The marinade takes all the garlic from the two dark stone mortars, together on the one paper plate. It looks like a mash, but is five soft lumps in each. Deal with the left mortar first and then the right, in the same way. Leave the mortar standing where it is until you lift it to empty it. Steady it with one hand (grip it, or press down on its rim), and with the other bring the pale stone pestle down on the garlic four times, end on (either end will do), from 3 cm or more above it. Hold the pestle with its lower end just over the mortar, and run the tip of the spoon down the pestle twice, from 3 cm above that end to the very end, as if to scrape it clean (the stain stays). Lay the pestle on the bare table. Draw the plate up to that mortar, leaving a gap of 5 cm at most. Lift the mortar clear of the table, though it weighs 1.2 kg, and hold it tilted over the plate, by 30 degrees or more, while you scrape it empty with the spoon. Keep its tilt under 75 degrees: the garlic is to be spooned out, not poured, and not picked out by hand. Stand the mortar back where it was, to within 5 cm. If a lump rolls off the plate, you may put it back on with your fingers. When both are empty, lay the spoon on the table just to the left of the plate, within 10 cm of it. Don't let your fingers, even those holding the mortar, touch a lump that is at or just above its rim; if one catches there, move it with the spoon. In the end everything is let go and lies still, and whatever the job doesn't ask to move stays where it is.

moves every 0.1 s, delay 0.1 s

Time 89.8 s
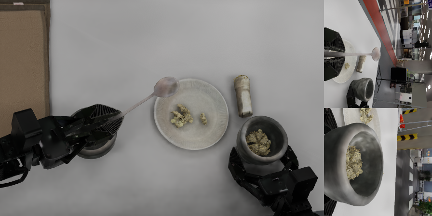C568 R581726320475536590596501526089e622632241 L504691317584525547549500413010e391642232

R500501500500500500460
R500501500500500499460
R500501500500500499460
hold
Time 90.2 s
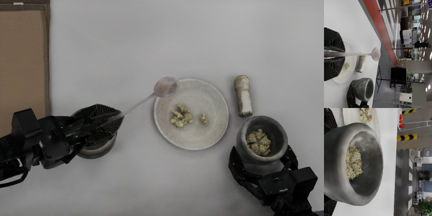C568 R581726320475535590596501526089e622632241 L504691317584525547549500413010e391642232

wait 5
R500486500
R500471500
R499459503
R496453512505499501490
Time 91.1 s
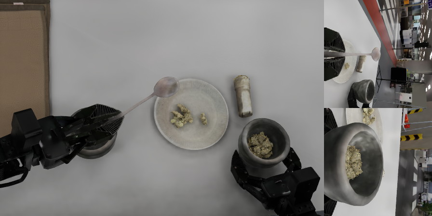C568 R582722318476540589596499527089e625627239 L504691317584525547549500413010e391642232

R491464518507495495490
R490475523508493490490
R488481527509491488490
R487482529510490487490
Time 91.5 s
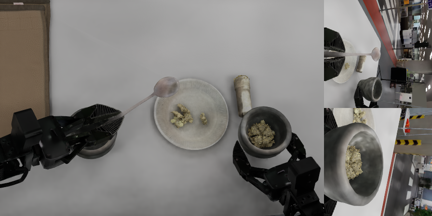C568 R579714322473538589593486534089e628620238 L504691317584525547549500413010e391642232

R487482529510490487490
R488481530510490487490e498497506
R488482530510490487490e498498506 L509498497495497506491
R487482529510491487490 L517496495491494512491
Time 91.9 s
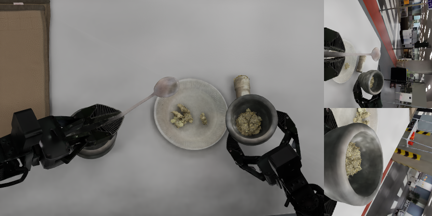C568 R575713331467536587581463546089e627619242 L504692317583528548551499414010e391641233

R487483528509490487490 L526486491492495512491
R486480530509490487490 L525486492492495513491
R487481530510490487490 L525487492492496513491
R485482529510490487490 L526485494492496512491
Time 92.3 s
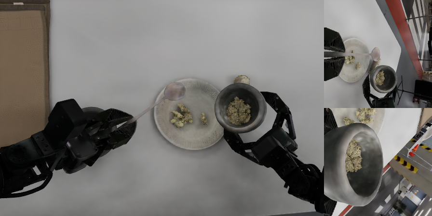C568 R571711340462535585560440552089e625618247 L512691314568554550560497420010e396639243

R485485527509490487490 L525486495492495512491
R486486527509490487490 L525486496492495513491
R486488527509490486490 L524488497492495513491
R486490527509490486490 L524489498492495513491
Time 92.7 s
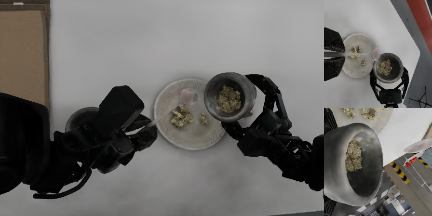C568 R566710349458536583537423553089e621617253 L521688311552572546567498426010e410641256

R485491527508489487490 L515493500496497507491e535502519
R486493526508489487490 L507496502e513503504
R492491519506494493490e494502507
R496489510504499499490e500502499
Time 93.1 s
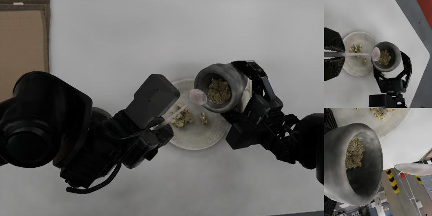C568 R562711355453538580516415550089e617617258 L525686311546577544569500428010e420641263

R497489506503500502490
R495489505502500502490
R495488506502500502490
R495488506502500502490
